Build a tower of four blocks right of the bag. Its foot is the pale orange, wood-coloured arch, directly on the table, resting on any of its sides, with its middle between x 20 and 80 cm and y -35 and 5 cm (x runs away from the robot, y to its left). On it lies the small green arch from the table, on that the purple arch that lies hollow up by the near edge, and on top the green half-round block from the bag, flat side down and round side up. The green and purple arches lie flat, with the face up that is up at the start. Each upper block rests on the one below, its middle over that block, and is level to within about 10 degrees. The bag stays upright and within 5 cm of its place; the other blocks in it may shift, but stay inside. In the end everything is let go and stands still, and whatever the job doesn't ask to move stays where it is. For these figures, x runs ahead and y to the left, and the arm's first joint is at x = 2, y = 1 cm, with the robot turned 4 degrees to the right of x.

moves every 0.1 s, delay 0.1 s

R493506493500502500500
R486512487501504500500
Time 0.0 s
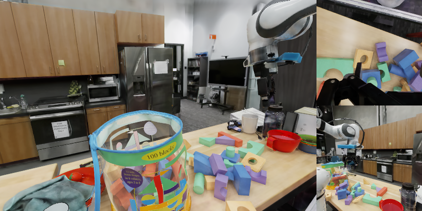C514 R607539390511597480428494431088e658463299

R471524473502510499500
R458533463503516499500
R449541455505522499500
R447545451506526499500
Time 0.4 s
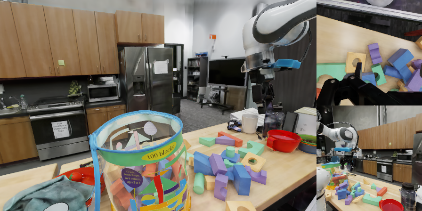C514 R597547381510597478420495440088e657463298

R447546450506529499500
R448546450506532499500
R448546451506533500500
R448546452506533500500
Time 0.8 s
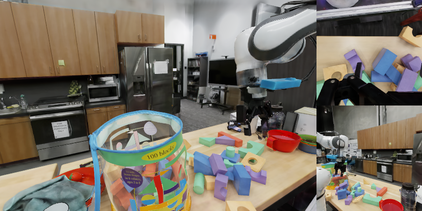C514 R580561366506598479406499466088e656464296

R452550454505532499500
R455554457504530499500
R464562465502526499500
R472568472501522499500
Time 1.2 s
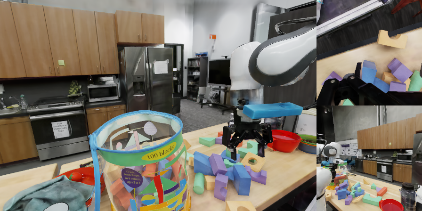C514 R567576352501599483400500494088e653462298

R483564481500515499500
R490559486499509499500
R493549490498505499500
R494543492498503500500e452485537
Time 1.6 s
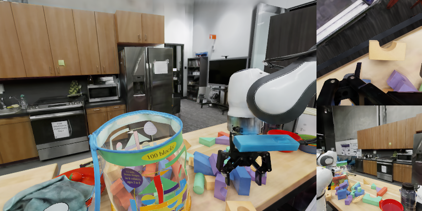C514 R564593348500599484400501505088e643457306

R494534493e459489531
R495528495
R496518499
R496510501
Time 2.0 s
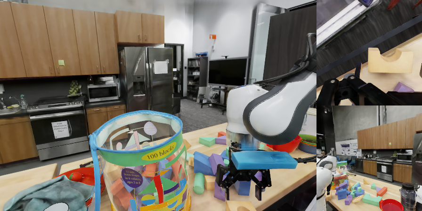C514 R563601346501598483400502507088e634454314

R496505502
R495502502
R495501503
R495500503
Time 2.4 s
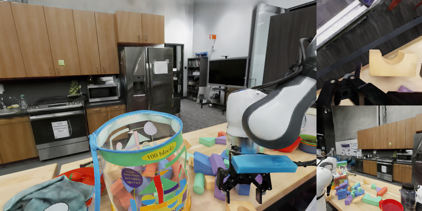C514 R563602345501598482400502507088e631453316

R496500502
R496500501
R497500500
hold
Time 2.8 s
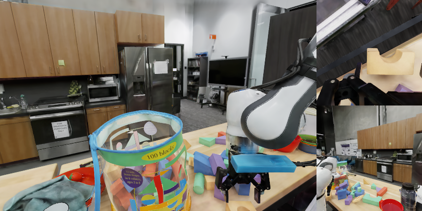C514 R562602346499598482400500507088e631453316

hold
hold
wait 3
R501508500501501500500
R501516499501502500500
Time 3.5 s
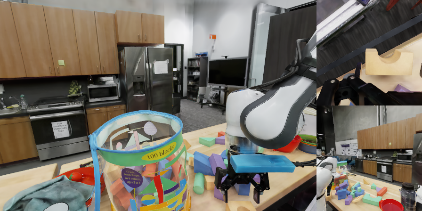C514 R562603346499598483400500507088e629453317

R502522497
R504525496
R505520497
R504514498
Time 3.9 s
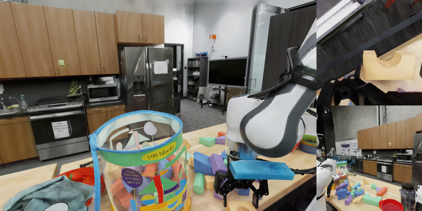C514 R562608345498599484400500508088e625453322

R503508499
R501504500
R500501500500500500460
R499500500500500500460
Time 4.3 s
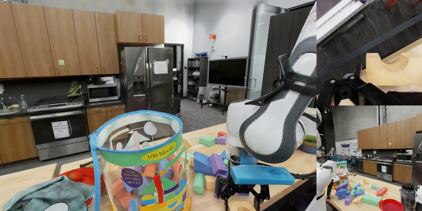C514 R562610345499599483400501509085e621453325

R499500500500500500460
R500501500500500500460
R500501500500500499460
R501501500500500499460
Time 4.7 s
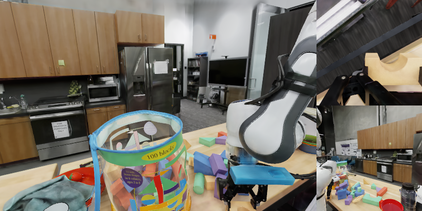C514 R562610345499599483400500509070e621453325

R500488500500500500460
R501476500
R501449500
R502425501
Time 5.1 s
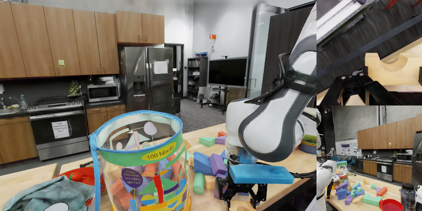C514 R561607344499598481400501508070e626454320

R505408512502504500490e595534399
R511401521504507500490e589543403
R520413540505512499490
R527427556505515499490
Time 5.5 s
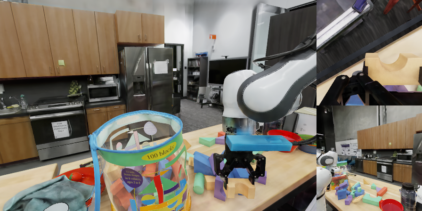C514 R560583349498598481401500512070e642459301

R532453571503519498490
R533472579501521498490
R532487583499523497490
R530495584497523497490
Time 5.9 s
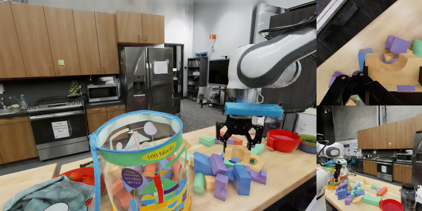C514 R569571373494599488405498531070e642462294

R526498586496523498490
R524501589496523499490
R522502590496523500490
R521503591497523500490
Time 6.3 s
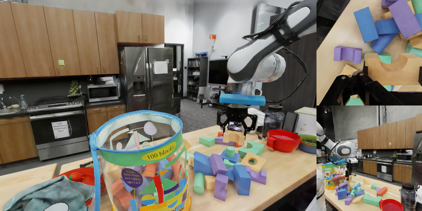C514 R578571398491599489415498552070e631456307

R520506591496523499490
R520508592496522499490
R517524584496520499490
R515539576496518499490
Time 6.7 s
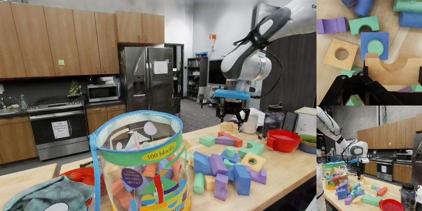C514 R586572425488599490428498569070e626453330

R509561553497514499490
R504576535497511499490
R500570517497507499490
R499557507498504498490
